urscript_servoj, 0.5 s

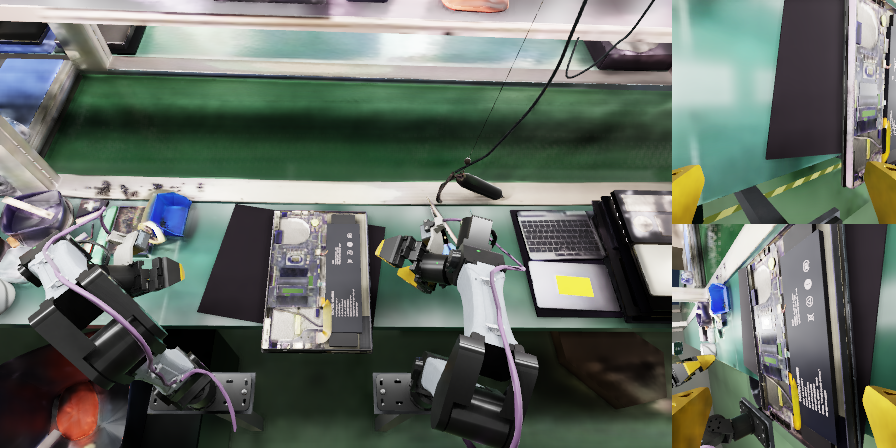R joints -16 68 39 -45 -54 9, 241 -164 133, 39 72 -57, -10 -58 -81, 92. L joints 50 87 57 -73 37 47, 207 318 112, 34 -53 -77, 0 -82 57, 92. Camera -129 -26 913, 51 -2 -86, 0 -100 2
servoj([-0.2847, 1.1866, 0.6796, -0.7789, -0.9345, 0.1535]) # right
rq_move(3) # right
servoj([0.8650, 1.5181, 0.9899, -1.2680, 0.6510, 0.8266]) # left
rq_move(2) # left

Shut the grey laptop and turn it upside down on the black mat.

servoj([-0.2905, 1.1812, 0.6912, -0.7233, -0.8952, 0.1501]) # right
rq_move(1) # right
rq_move(0) # left
